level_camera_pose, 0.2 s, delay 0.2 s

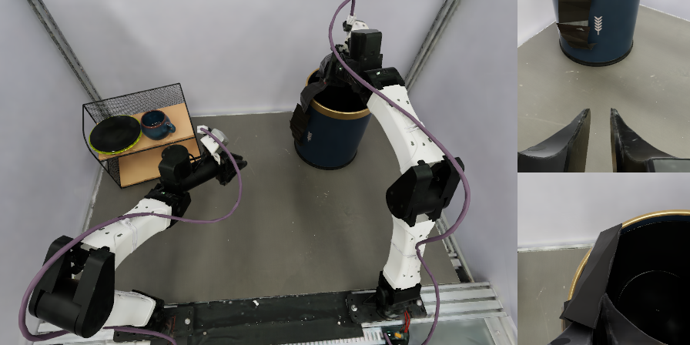R 191 535 691, -23 41 88, 95 27 13, 3. L -50 629 452, 81 8 58, 59 -3 -81, 20. Camera 858, 0 84 55, 100 0 0
R548634423477541588595527513003 L487657363581508558559497419020

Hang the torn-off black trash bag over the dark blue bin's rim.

R550638423477547585594534507000
